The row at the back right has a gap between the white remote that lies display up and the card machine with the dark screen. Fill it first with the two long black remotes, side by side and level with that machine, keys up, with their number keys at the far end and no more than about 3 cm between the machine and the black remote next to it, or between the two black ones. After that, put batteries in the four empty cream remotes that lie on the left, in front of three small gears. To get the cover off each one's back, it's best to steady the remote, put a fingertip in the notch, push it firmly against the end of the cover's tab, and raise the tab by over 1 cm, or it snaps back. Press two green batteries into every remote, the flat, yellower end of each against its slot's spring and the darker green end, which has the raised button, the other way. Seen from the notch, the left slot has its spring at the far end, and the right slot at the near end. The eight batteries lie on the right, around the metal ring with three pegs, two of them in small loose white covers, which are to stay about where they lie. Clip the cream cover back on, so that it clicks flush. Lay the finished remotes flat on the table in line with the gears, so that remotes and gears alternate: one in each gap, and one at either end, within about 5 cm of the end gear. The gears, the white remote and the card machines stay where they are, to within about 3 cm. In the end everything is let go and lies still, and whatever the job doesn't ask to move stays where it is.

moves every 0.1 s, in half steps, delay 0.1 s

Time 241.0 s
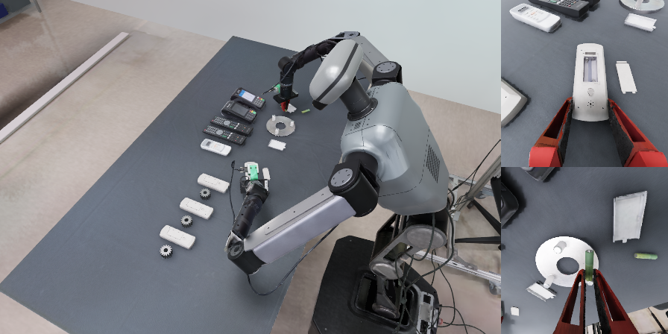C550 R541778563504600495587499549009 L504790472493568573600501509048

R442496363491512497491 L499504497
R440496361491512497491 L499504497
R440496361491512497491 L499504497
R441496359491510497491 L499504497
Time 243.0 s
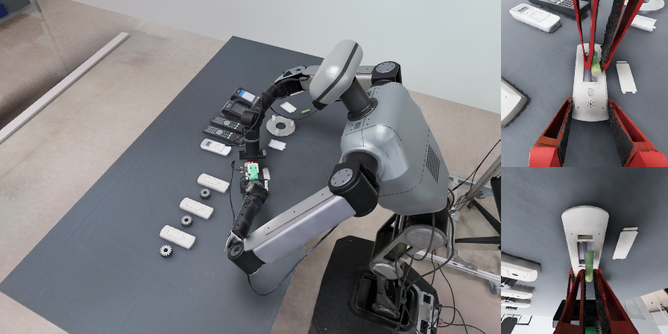C550 R504782479502596472600500509009 L504790472493568573600501509048

L499504497
L499504497
L499502497
L499504497
R501508498 L499504497
R501514496 L501504498
R502520501 L499504497
R501520503 L499504497
R501512509 L499504497
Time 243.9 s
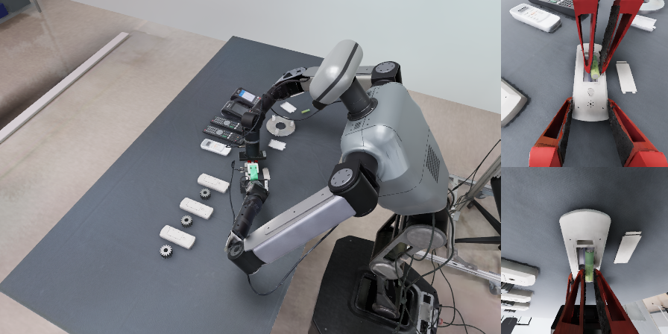C550 R504786480502596472600500509009 L504790472493568573600501509048

R500504513 L499504497
R499500510 L499504497
R497500508 L499502497
R501498504 L499504497
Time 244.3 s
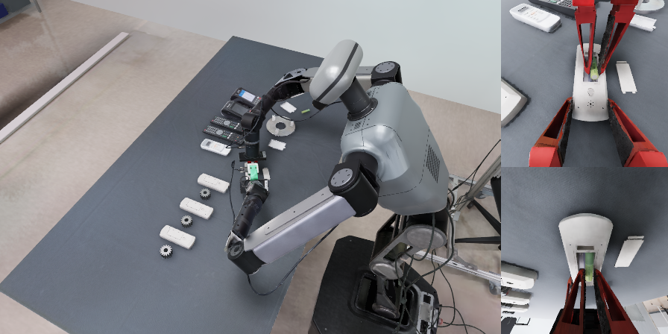C550 R504786480502596472600501510009 L504790472493568573600501509048

R501498504 L499504497
R501498504 L499504497
R501500504 L499504497
R501500504 L499504497
L499504497
R501500503500500500514 L499504497
R501500503500500500513 L499504497
R499500502502500501510 L499504497
L499504497
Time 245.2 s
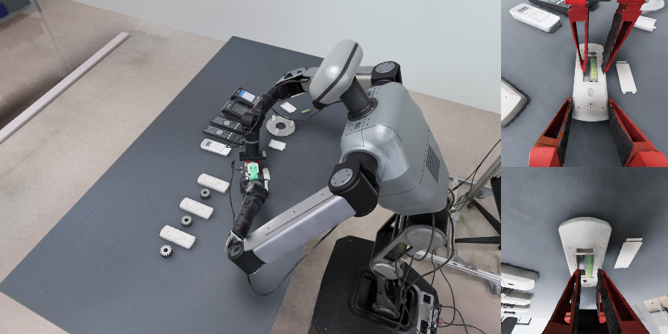C550 R504786481502596472600500509021 L504790472493568573600501509048

R499500496 L499504497
L499502497
L501504498
L501504498
L499504497
L499504497
L499504497
L499504497
L499504497
L499504497
R504490501 L499504497
R506482500 L499504497
